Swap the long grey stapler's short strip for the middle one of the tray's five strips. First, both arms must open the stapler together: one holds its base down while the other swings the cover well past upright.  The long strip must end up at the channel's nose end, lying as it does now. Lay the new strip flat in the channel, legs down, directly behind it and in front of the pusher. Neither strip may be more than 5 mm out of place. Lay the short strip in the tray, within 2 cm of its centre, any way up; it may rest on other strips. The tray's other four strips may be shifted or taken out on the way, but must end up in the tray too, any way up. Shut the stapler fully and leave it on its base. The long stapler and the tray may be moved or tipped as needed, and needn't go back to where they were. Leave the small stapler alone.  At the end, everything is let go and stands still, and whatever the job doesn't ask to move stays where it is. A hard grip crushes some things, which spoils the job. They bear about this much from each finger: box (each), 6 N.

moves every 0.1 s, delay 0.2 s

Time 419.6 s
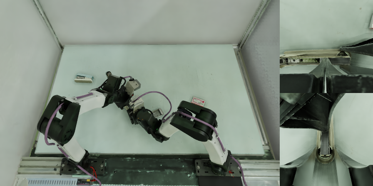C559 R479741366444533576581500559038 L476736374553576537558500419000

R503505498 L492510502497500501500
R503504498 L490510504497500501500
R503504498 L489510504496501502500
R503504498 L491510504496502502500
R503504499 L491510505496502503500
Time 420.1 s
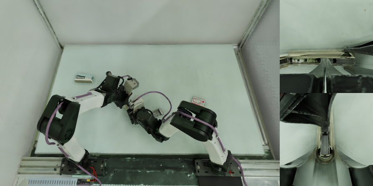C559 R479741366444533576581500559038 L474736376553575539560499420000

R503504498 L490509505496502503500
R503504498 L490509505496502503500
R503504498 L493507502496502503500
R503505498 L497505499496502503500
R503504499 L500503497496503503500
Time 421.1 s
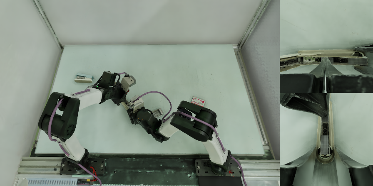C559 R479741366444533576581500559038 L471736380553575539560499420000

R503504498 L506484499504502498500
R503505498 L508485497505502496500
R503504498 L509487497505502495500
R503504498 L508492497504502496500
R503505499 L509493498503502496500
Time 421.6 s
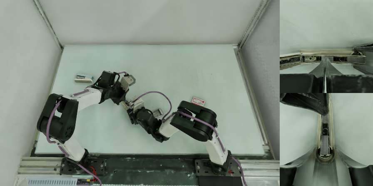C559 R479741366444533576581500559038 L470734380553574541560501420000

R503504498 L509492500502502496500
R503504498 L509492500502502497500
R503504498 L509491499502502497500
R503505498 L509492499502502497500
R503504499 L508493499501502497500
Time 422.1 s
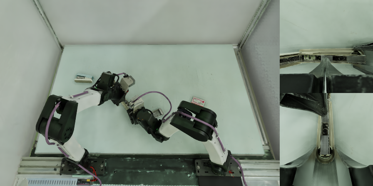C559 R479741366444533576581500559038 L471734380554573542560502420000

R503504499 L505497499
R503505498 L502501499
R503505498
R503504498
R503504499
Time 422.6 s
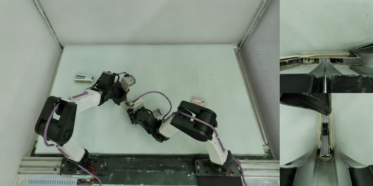C559 R479741366444533576581500559038 L473732379557570542559501419000

R503505498
R503505498 L500501500500500501537
R503504499 L500501500500500501537
R503504498 L500501500499499501529
R503504498
R503504498 L499501501
R503504498 L498501501
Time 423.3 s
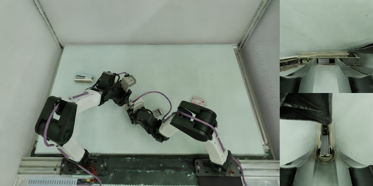C559 R479741366444533576581500559038 L473732379557570542558501419037

R503505498 L498501501
R503505498 L497503502
R503504498 L496505503
R503504498 L495507504498500502500
R503505499 L494508506
R503504498 L495508505498500502500
R503504498 L495507504
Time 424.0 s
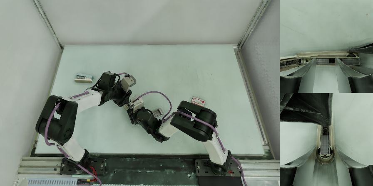C559 R479741366444533576581500559038 L473734379557572540559499419037

R503504499 L495507502498500501500
R503504499 L495507502
R503504498 L494509502
R503505499 L493511501499500501500
R503504498 L492514500
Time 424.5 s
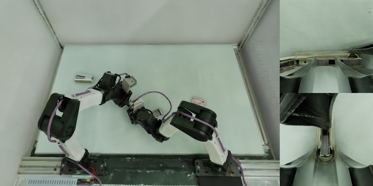C559 R479741366444533576581500559038 L473736379556573539559498419037

R503505498 L491517499
R503504498 L491516499499500502495
R503504499 L492515499499500502495
R503504499 L492513499500500502494
R503504498 L491512500500500502494
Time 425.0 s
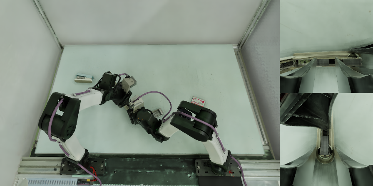C559 R479741366444533576581500559038 L473737379557573538558497419033

R503504498 L491512500500500502495
R503504498 L491512500500500502494
R503504498 L492512499500500502494
R503504499 L492512499500500503494
R503505498 L493511498
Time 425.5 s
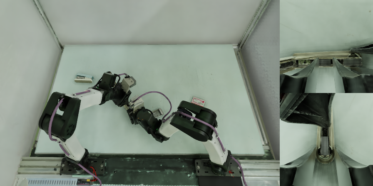C559 R479741366444533576581500559038 L472737379557573538558497419024

R503504498 L494510498
R503505498 L494510498499500503500
R503505498 L494510498499499503500
R503505498 L494510498498499503495
R503505498 L494510498498499503495
R503504498 L494509497498500503495
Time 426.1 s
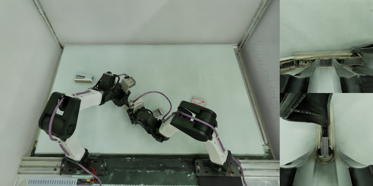C559 R479741366444533576581500559038 L472737379557572539558498419023

R503504499 L494509497498500503507
R503504499 L494510497498499503500
R503504498 L495508498498499503500
R503504498 L496506499498499503500
R503504499 L497504499498499503500
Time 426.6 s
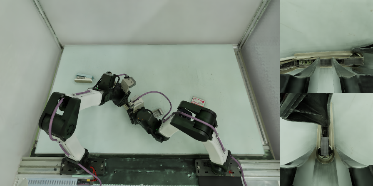C559 R479741366444533576581500559038 L472737379557572539558498419023

R503504498 L498501500
R503504498 L499500501
R503504499 L499497501
R503505498 L500494502500500502500
R503504499 L500490502501500501500
R503504498 L500487503502500501500
R503504498 L500483504503500501500
R503504499 L500470506507499499500
R503504498 L501457508511499498500
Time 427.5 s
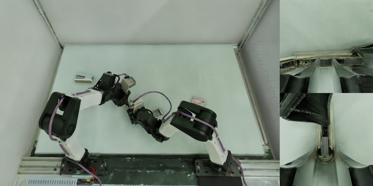C559 R479741366444533576581500559038 L472737379557572539558498419023

R503504498 L501460508510499498500
R503504498 L502467506508500498500
R503504499 L502477504505500499500
R503504499 L502482503503501499500
R503504498 L502482503503500499500
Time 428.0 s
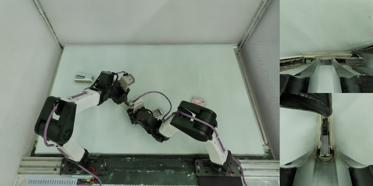C559 R479741366444533576581500559038 L472731381557569544559502419023

R503505498 L502482502503501499500
R503504499 L503482503503500499500
R503505498 L503483504504500499500
R503504498 L503489504
R503504498 L501497501
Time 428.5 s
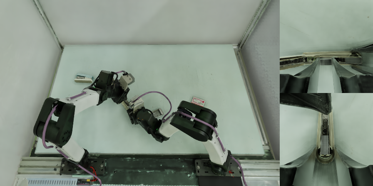C559 R479741366444533576581500559038 L472727381558568546559504419023

R503504498 L500502500
R503504499 L500503499
R503505499 L500502500
R503504498 L501502500
R503504498 L501502500
R503505498 L501502500
R503504499 L501502500
R503504499 L501502500
R503504498 L501502499
R503505498499501498524 L501502499
R503504498499501498524 L501502500
R503504499499501498523 L501502499
R506502505500504499500
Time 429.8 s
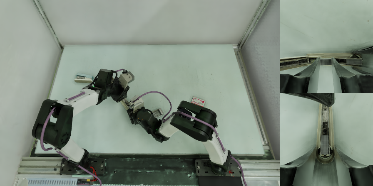C559 R477742364442535574579500562058 L472726382557567547559505420023

R508501506500504499500
R508501506500504499500
R508502506500504499500
R511475505502504504500 L489495492497500501500
R513448504505504508500 L478489484494500503500
R511414508504504515500 L468482476492500504500
R504382518505506522500 L462473473493501505500
R493377533500508521460 L462470472493502504500
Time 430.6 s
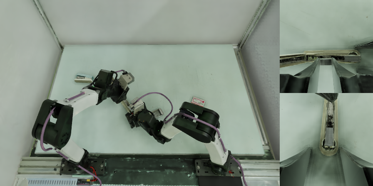C559 R482742359442541570577499564061 L469727379555572543560502420023

R489381542495509518460 L464474468491503505500
R500419542486511505460 L475485471491504503500
R516460531478511491477 L486493477493504502500
R527485520474509484482 L494498483495504500500
R528490517475509483500 L498497489497504499500
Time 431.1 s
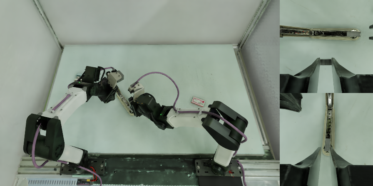C559 R482722364445556562579509561004 L457718373550577540561501421023

R524488519477509485500 L499495492499503498500
R522485521480509486500 L499494494499503498500
R518479524484509489500 L499494496500502498500
R516476526486508491500 L500494498
R530477512482508485500 L500496500
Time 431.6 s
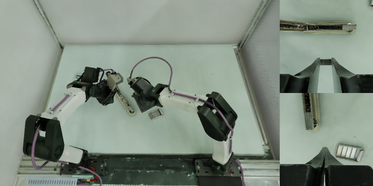C559 R494730362473592529584507554000 L456718370551578536559499420023

R543478498477508479500
R540479500479507480500
R532481507483506483500
R519492518490505490500
R512502524496503494500
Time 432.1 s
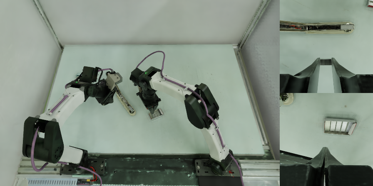C559 R507730356503599490589502546000 L456717370552577536558498419023

R507512526504502499500
R500518530510501504500
R494510533515500507500
R490503538517500509500
R487497542519500510500
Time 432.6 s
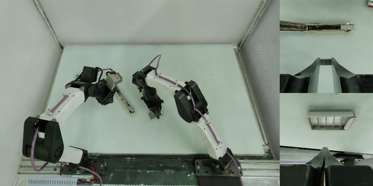C559 R513737351516594471590498544000 L456717370552577536558498419023

R487496541519500510500
R488496541519500509500
R488496541518500509500
R489495538517500509500
R489494534516500508500
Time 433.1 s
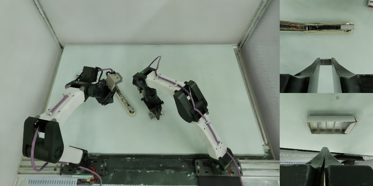C559 R513738353514595473590499544000 L456717370552577536558498419023

R489494526513500507500
R489492517510499506500
R490491511507499505500
R493492506505500503500
R496495502
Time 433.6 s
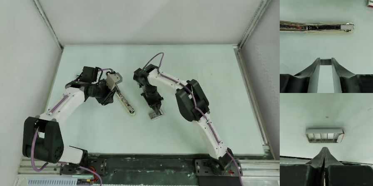C559 R511738361509598484590499543000 L456717370552577536558498419023

hold
R501502497
R501503497
R501502497
R501502497
R501502497
R502502497
R501502497
R502502497
R502502498
R501506498499500500500
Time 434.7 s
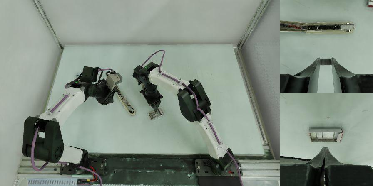C559 R510736363507599488590499543000 L456717370552578536558498419023

R500509499500500501500
R499513499501501502500
R497513501502501503500
R496508503503501504500
R495505504503500504500
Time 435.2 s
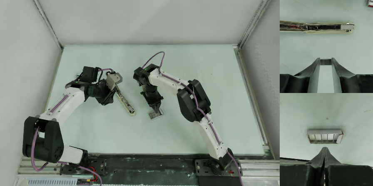C559 R511740361508599486590498543000 L456717370552578536558498419023

R495504503502500503500
R497504502501500502500
R498505501500500501500
R498505500
R499505500
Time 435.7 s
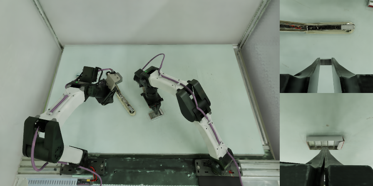C559 R511742362507599488591499542000 L456717370552578536559499419023

R499505500
R499505500
R499505500
R499505500
R499504500
R499504499
R500503499
R500503499
R500503499
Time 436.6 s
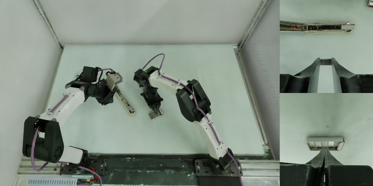C559 R511742362507599488591499542000 L456717370552578536559499419023

R500502499
R500502499
R501502499
R500502499
R501502499
R501502499
R501502499
R500502500
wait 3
R499498501
R499498501
